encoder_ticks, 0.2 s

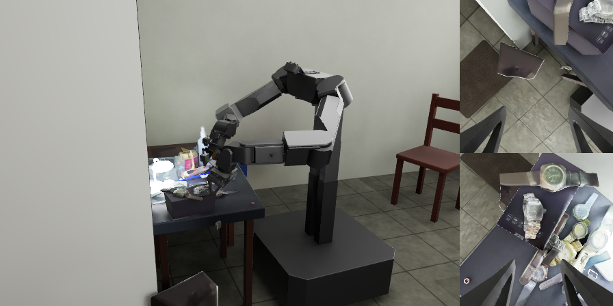R joints -58 11 76 -89 -50 -36 70, 501 56 171, 43 25 -87, 58 -81 6, 52. L joints 59 -45 -58 66 67 -32 -69, 549 300 175, 23 -25 -94, -74 -68 0, 71. Camera 986 1638 832, -32 -88 -34, -94 34 0
1387,2172,2913,1039,1477,1642,2840,52,2719,1539,1388,2799,2805,1683,1261,71

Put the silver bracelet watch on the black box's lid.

1396,2184,2913,1007,1481,1631,2842,53,2719,1539,1388,2799,2805,1683,1261,72
